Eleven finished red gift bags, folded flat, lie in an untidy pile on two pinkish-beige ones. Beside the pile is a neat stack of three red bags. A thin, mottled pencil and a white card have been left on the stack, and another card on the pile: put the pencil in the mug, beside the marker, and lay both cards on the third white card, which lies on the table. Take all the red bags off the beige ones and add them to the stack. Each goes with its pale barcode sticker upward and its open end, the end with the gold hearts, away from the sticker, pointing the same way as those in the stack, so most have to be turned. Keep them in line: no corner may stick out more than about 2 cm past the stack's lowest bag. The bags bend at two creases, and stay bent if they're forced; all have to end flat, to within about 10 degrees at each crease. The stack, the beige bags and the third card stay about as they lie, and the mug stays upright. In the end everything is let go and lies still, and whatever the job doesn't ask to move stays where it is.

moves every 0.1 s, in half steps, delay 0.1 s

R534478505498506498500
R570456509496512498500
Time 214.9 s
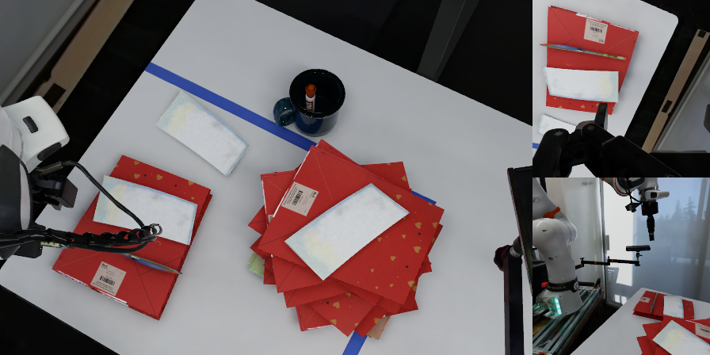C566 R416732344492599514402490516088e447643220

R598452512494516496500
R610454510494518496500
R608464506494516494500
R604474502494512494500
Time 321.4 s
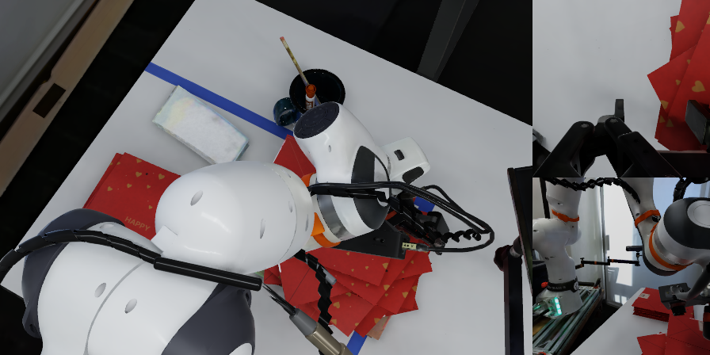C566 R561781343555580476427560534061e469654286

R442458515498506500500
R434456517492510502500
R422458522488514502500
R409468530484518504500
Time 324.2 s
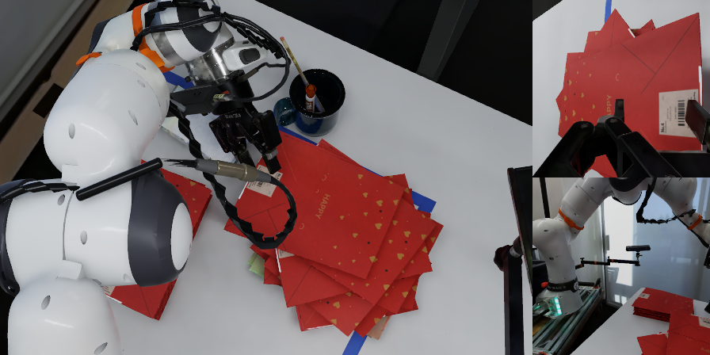C566 R497775373539564434436571531061e451679313

R456530515492510506500
R456530513492510506500
R456528513492510506500
R462528509492508506500
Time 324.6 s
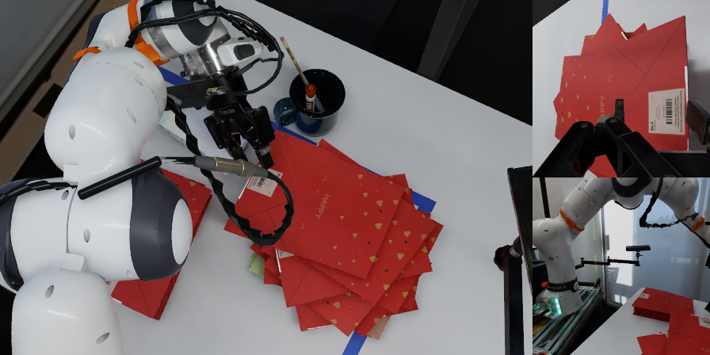C566 R494776375537563432436571530061e451683315

R466528507494506504500
R470528503494506504500
R472526501494506506500
R472524501496506506500
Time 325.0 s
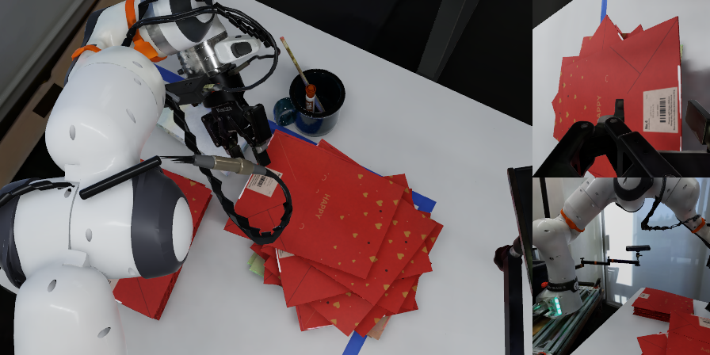C566 R493776376537562431437571530061e450686316

R472524501496506506500
R478520500496504504500
R486514502
R494508502
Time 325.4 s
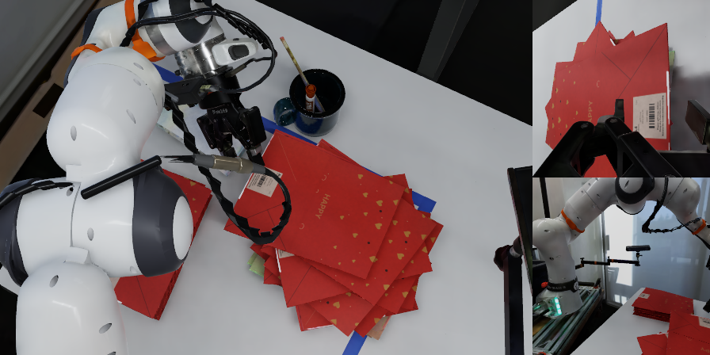C566 R490779375534562429436571530061e450688317

hold
hold
R502496500
R502496498
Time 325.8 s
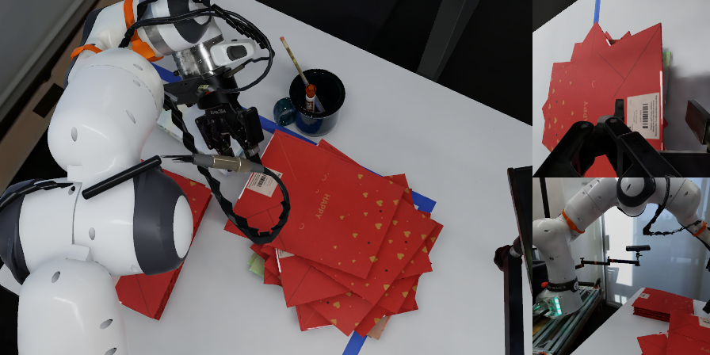C566 R489780376534561429436571530061e450690318

R502498496
R502498496
R502498496
R502498496
R502498496
R502498496
R500498496
R500498496
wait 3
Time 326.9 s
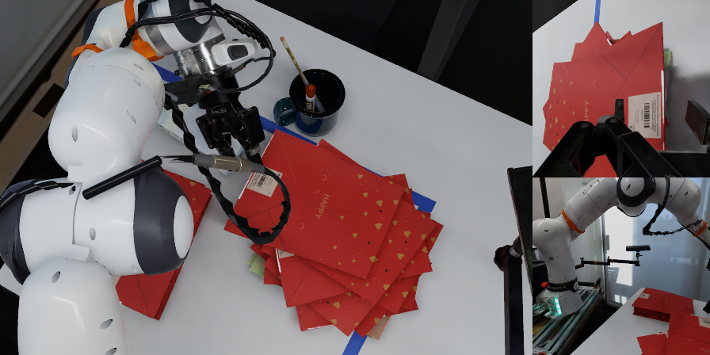C566 R490780376534561428436571530061e450690318

hold
hold
hold
hold
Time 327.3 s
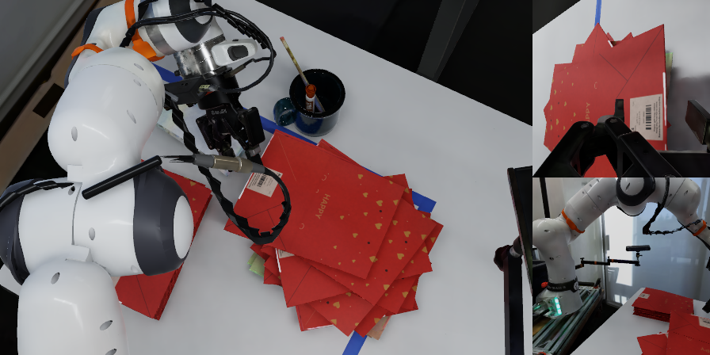C566 R490779375534561428436571530061e450689318

R498502502
R498504504
R498504504
R516526496
R534550489502496500500
R548562481
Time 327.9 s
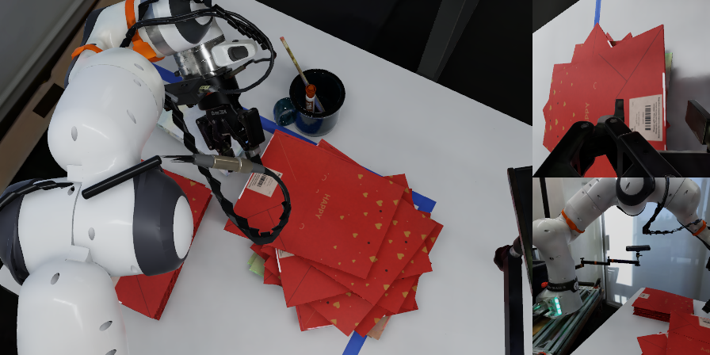C566 R490780375534561429436570530061e451689318

R558564477
R548546481
R536528491
R524512500
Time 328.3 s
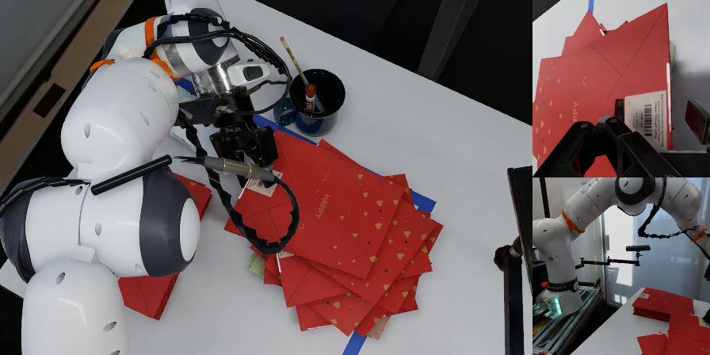C566 R495789371533562429435570531061e452689318

R516504506498494496500
R514502508498494496460
R514502508498494496460
R514502508498494496460
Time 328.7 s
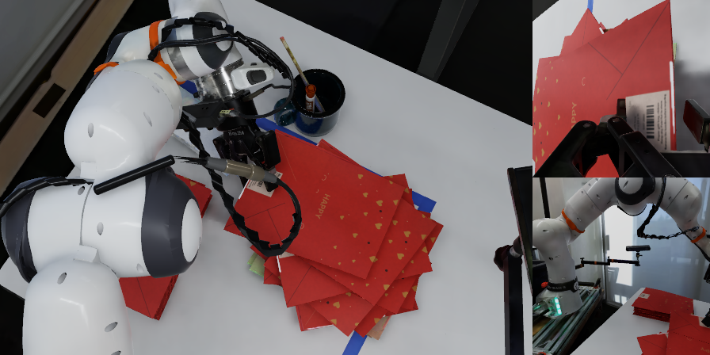C566 R496789371533562429435570531048e453689318

R512502508500496498460
R508504506500496498461
R508508504500498500464
R508510502498500500465
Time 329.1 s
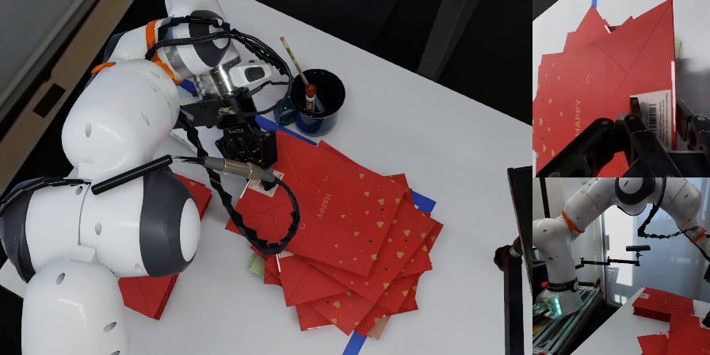C566 R497788372535562429436571530035e452689318

R508510502498500502466
R508510502498500502466
R508512502
R508512500
R508512500
R508512500
R504482506
R498450510
R504414508
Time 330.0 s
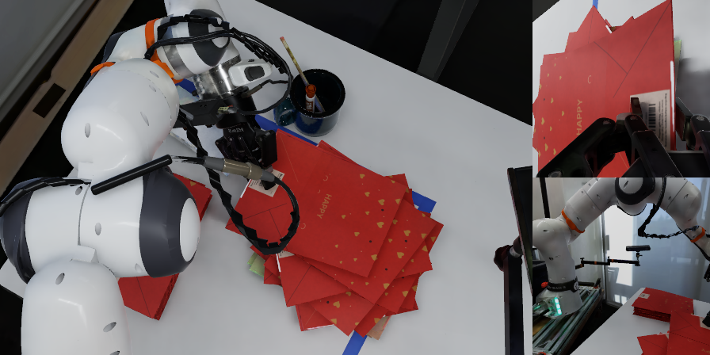C566 R497787372535561429436571530032e452688317

R508386504500498502471
R520368494500498502475
R526358485498498504481
R535360473496500504486
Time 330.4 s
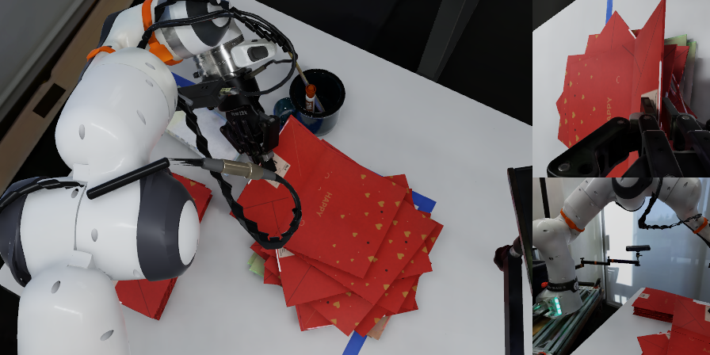C566 R499774373536562430437571530012e453684315

R543364465496500504491
R555374459496500504491
R565380453496500504491
R545376457
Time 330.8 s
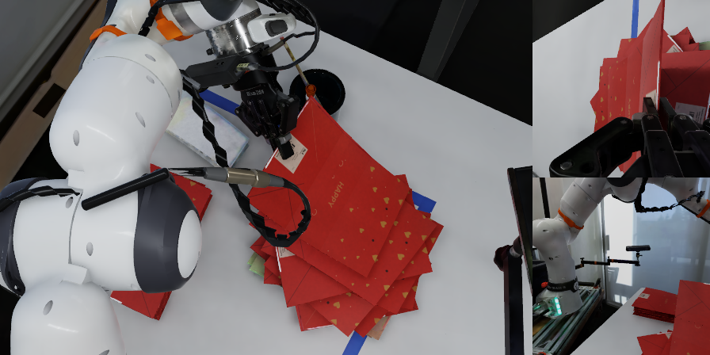C566 R507755371536562430437571531010e454676311

R523368466
R502400476
R490434486
R490464490
